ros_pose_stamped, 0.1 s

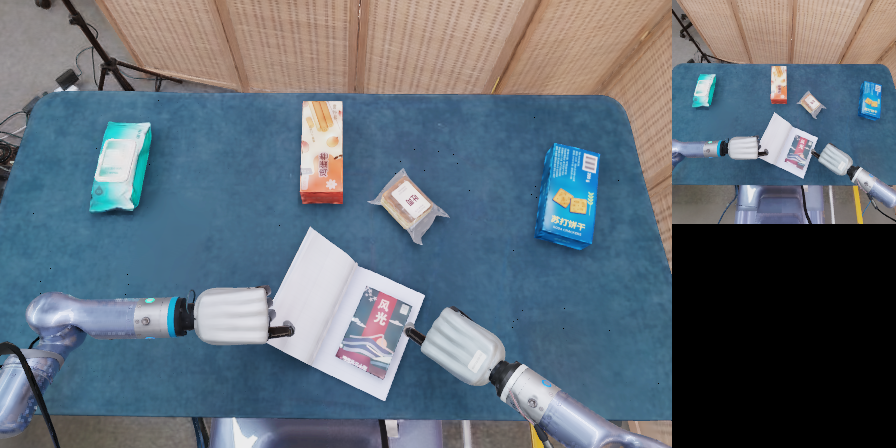R 315 -205 90, 2 9 -100, 41 91 9, 97, tips -34 68 137, -44 152 145, -40 75 88, -58 70 83, -71 71 70. L 333 78 119, -3 -40 -91, -9 -91 41, 34, tips 2 92 120, 20 126 146, 25 77 92, 37 78 76, 51 81 62. Camera 221 -24 843, 37 0 -93, 2 -100 0
right_pose: {position: {x: 0.3154, y: -0.2046, z: 0.0903}, orientation: {x: 0.209, y: 0.977, z: 0.044, w: 0.002}}
right_gripper: {position: 0.0975}
right_thumb: {thumb_x: -0.0340, thumb_y: 0.0681, thumb_z: 0.1370}
right_index: {index_x: -0.0441, index_y: 0.1522, index_z: 0.1447}
right_middle: {middle_x: -0.0401, middle_y: 0.0749, middle_z: 0.0884}
right_ring: {ring_x: -0.0578, ring_y: 0.0700, ring_z: 0.0833}
right_little: {little_x: -0.0711, little_y: 0.0709, little_z: 0.0701}
left_pose: {position: {x: 0.3332, y: 0.0779, z: 0.1191}, orientation: {x: 0.977, y: -0.047, z: -0.006, w: 0.207}}
left_gripper: {position: 0.0336}
left_thumb: {thumb_x: 0.0025, thumb_y: 0.0924, thumb_z: 0.1200}
left_index: {index_x: 0.0201, index_y: 0.1257, index_z: 0.1465}
left_middle: {middle_x: 0.0246, middle_y: 0.0769, middle_z: 0.0919}
left_ring: {ring_x: 0.0373, ring_y: 0.0782, ring_z: 0.0762}
left_little: {little_x: 0.0510, little_y: 0.0812, little_z: 0.0625}

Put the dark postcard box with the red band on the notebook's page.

right_pose: {position: {x: 0.3123, y: -0.2230, z: 0.0945}, orientation: {x: 0.204, y: 0.978, z: 0.052, w: 0.008}}
right_gripper: {position: 0.1030}
right_thumb: {thumb_x: -0.0340, thumb_y: 0.0682, thumb_z: 0.1370}
right_index: {index_x: -0.0441, index_y: 0.1521, index_z: 0.1447}
left_pose: {position: {x: 0.3331, y: 0.0779, z: 0.1190}, orientation: {x: 0.977, y: -0.047, z: -0.006, w: 0.207}}
left_gripper: {position: 0.0316}
left_thumb: {thumb_x: 0.0026, thumb_y: 0.0922, thumb_z: 0.1203}
left_index: {index_x: 0.0201, index_y: 0.1261, index_z: 0.1466}
